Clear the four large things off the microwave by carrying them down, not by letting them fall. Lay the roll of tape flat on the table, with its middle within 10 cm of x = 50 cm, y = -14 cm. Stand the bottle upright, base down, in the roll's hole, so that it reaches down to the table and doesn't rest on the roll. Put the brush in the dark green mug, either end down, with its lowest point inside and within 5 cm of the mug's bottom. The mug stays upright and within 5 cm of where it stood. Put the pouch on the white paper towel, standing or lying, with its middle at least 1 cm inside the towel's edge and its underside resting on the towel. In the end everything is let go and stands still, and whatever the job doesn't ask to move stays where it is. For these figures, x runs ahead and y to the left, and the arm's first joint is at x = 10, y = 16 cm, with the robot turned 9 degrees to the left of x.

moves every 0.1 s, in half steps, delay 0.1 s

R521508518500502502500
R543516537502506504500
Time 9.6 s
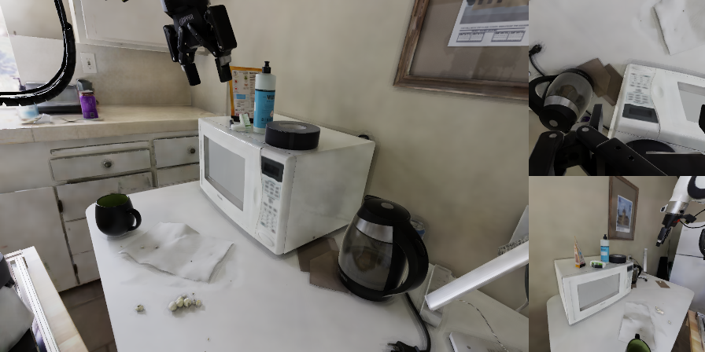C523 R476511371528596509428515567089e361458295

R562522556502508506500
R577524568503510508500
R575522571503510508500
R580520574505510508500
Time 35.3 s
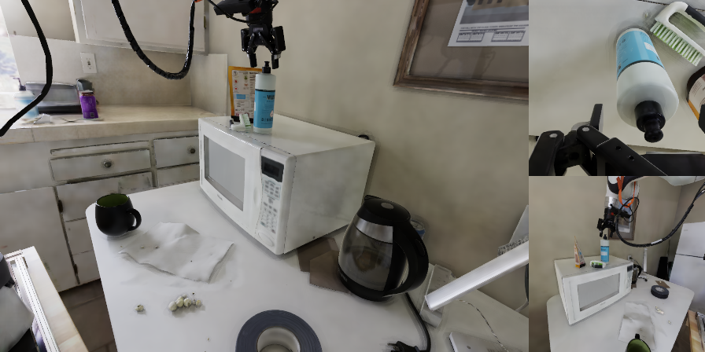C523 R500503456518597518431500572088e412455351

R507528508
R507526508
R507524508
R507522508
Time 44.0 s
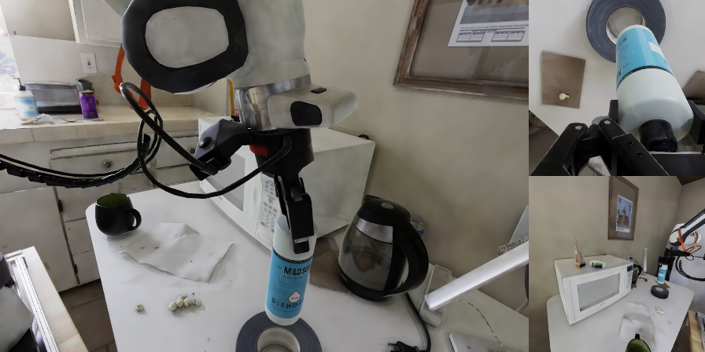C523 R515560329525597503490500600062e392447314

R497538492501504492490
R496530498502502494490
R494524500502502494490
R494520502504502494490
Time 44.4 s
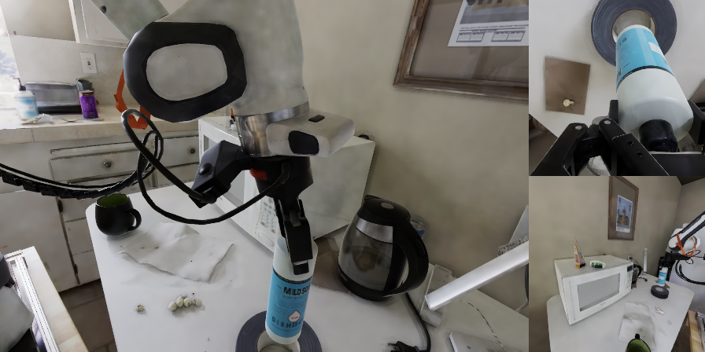C523 R515566327525597501492501600062e396447316

R494518502504502494490
R492518503504502494490
R492518505506502494490
R492512507506502494490
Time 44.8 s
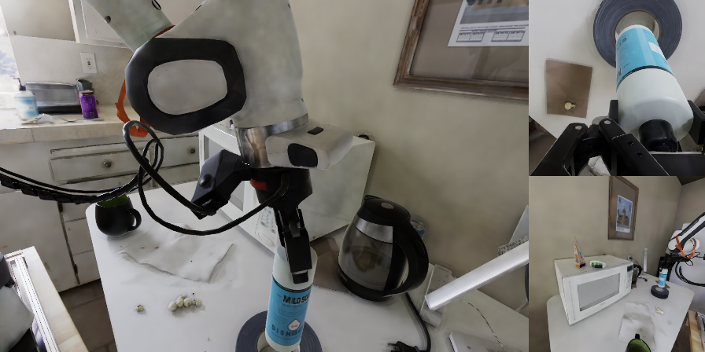C523 R516569326525597500492502600062e398447317

R493506509506500494490
R493502511506500494490
R493498511506500494490
R491498511506500494490
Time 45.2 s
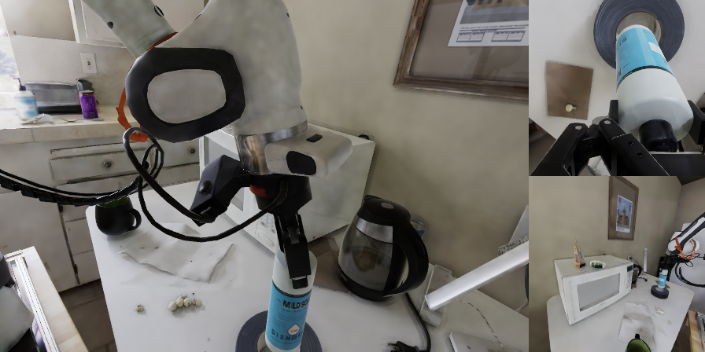C523 R516570326525597500493501600062e400447317

R491498511506500494490
R491498511504498496490
R491496509
R492492507
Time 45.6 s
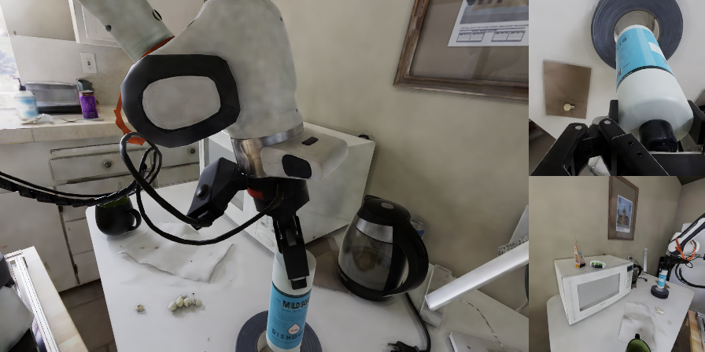C523 R515571326527596501493501600062e399447317

R494490504
R496492502
R498496500
hold
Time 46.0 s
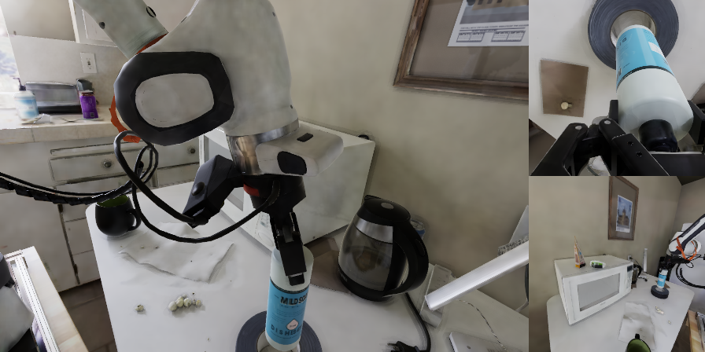C523 R515570327528596503492499600062e398447316

hold
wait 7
R502512496
R504520494
R504528496
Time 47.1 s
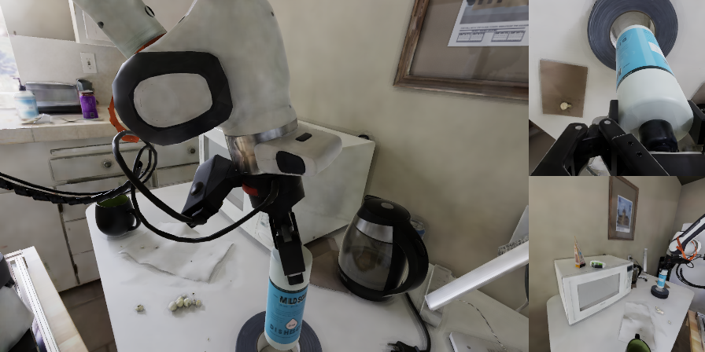C523 R514570327528596503492499600062e398447316

R506532496
R508534497
R510534499
R508536501
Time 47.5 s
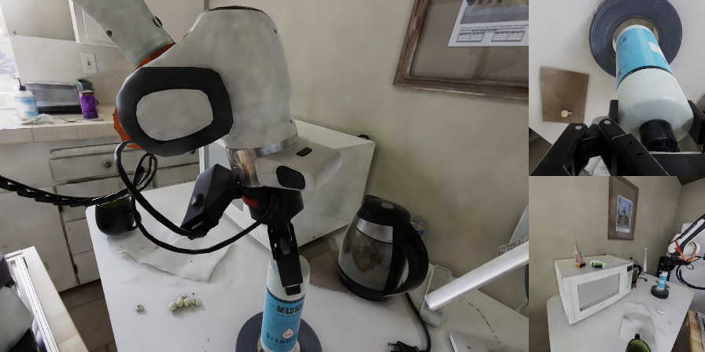C523 R514574326526597502492500600062e401447318

R506538504
R506542504
R506540504
R506538504
